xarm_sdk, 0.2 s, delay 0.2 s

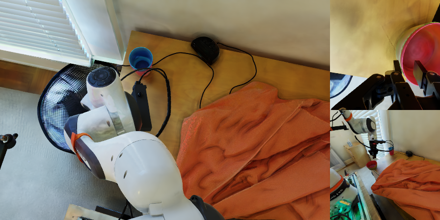R 337 194 93, -27 -13 -95, -86 -41 30, 25. Camera 196 6 1338, 22 7 -97, 30 -95 0
arm.set_servo_cartesian([336.6, 194.1, 93.1, 162.6, 0.1, -64.6])
arm.set_gripper_position(239)

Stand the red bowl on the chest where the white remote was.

arm.set_servo_cartesian([332.6, 193.4, 71.1, 162.3, 0.2, -65.1])
arm.set_gripper_position(246)
